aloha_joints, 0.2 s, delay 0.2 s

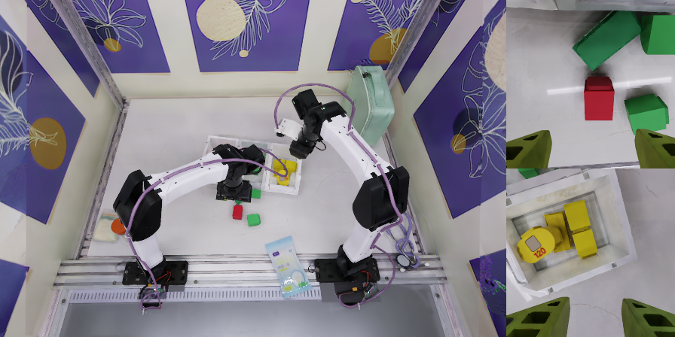R joints 22 100 94 -67 1 -41, 362 -167 177, 27 10 -96, 86 -47 19, 33. L joints -51 103 82 -69 -1 -43, 214 51 100, 1 1 -100, -11 -99 -1, 54. Camera -164 -11 946, 50 0 -86, -1 -100 -1
[-0.885, 1.797, 1.438, -1.201, -0.018, -0.757, 0.58, 0.384, 1.742, 1.641, -1.168, 0.011, -0.713, 0.35]

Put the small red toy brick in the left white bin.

[-0.888, 1.801, 1.415, -1.192, 0.002, -0.770, 0.59, 0.384, 1.742, 1.641, -1.168, 0.010, -0.713, 0.35]
